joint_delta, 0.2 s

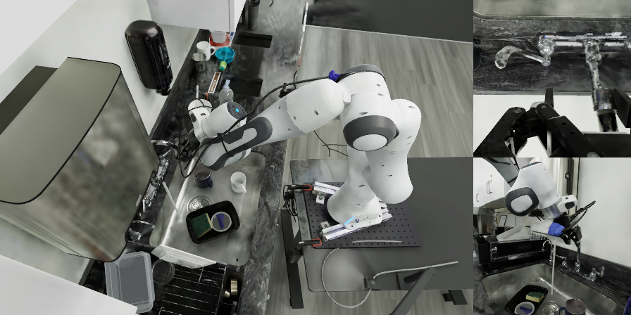R joints 17 15 -25 -126 50 177 -44, 669 -157 203, 63 -13 -77, 21 98 1, 63. Camera 469 470 1081, -1 -56 -83, -100 2 0

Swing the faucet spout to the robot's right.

R426528541548554490425501
